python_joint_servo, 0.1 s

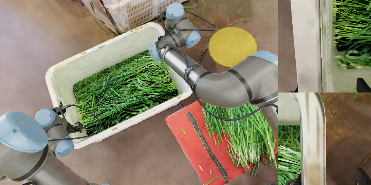R joints -65 -158 -53 -53 91 6, 836 -111 299, 12 5 -99, 32 -95 -1, 78. L joints -61 -121 -138 -13 93 11, 394 442 308, -3 2 -100, 31 -95 -2, 78. Camera 147 -21 1496, 33 9 -94, -10 -99 -13
right.servo_j([-1.130, -2.764, -0.917, -0.920, 1.580, 0.113])
right.gripper.move(0.078)
left.servo_j([-1.060, -2.105, -2.411, -0.235, 1.617, 0.192])
left.gripper.move(0.078)

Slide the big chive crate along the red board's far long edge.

right.servo_j([-1.143, -2.765, -0.914, -0.925, 1.577, 0.105])
right.gripper.move(0.077)
left.servo_j([-1.082, -2.102, -2.409, -0.237, 1.607, 0.173])
left.gripper.move(0.077)
